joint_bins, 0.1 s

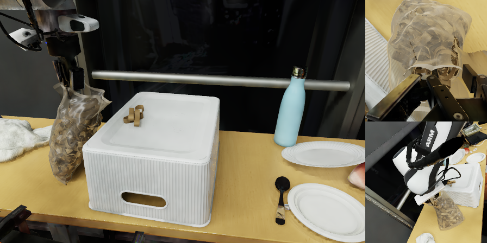R joints 17 27 1 -106 -1 135 50, 614 195 197, 1 1 -100, 53 85 1, 39. Camera 88 -268 443, 86 25 -45, 29 -96 1

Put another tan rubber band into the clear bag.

128 128 128 128 128 128 128 110
